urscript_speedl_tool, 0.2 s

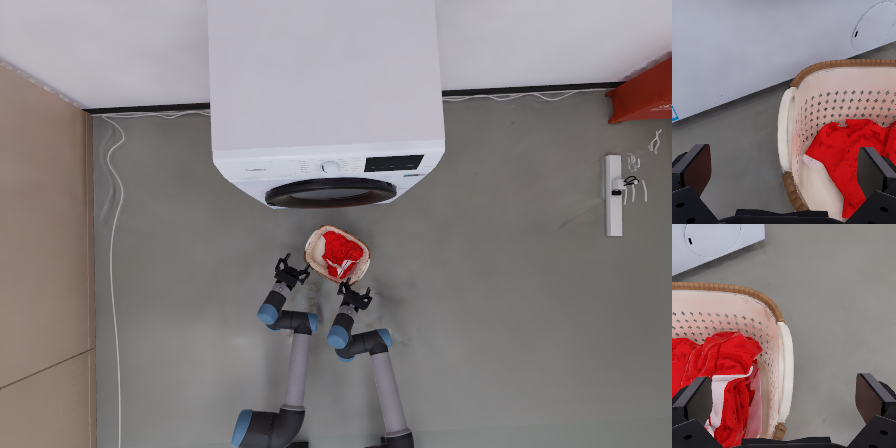R 105 1396 -166, 34 71 61, 88 -1 -48, 85. L -158 1407 -59, 36 58 73, 90 0 -44, 85. Camera 1649, 0 100 7, 100 0 0

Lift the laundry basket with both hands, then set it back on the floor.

speedl(in_tool([0.015, -0.001, -0.065, 0.00, 0.00, 0.00]), a=5) # right
rq_move(0) # right
speedl(in_tool([0.019, 0.001, -0.062, 0.00, 0.00, 0.00]), a=5) # left
rq_move(0) # left
